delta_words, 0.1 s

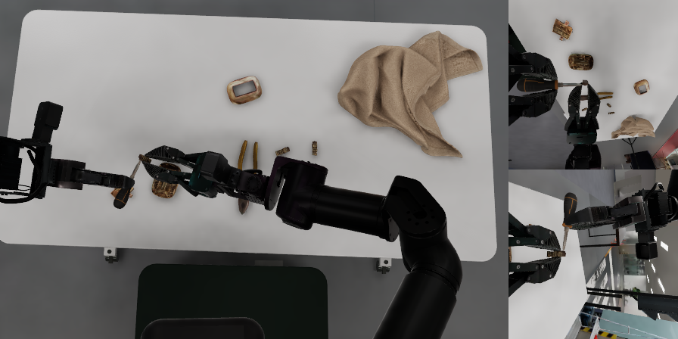R -221 1134 248, -93 24 29, 31 3 95, 11. L -262 1114 194, 68 73 1, 72 -67 -18, 18. Camera 1291, 0 98 20, 100 0 0

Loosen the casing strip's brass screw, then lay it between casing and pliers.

R left 1 near 2 tipaway 0 close 11 L left 2 away 4 tipnear 2 ccw 2 tipright 6 close 18
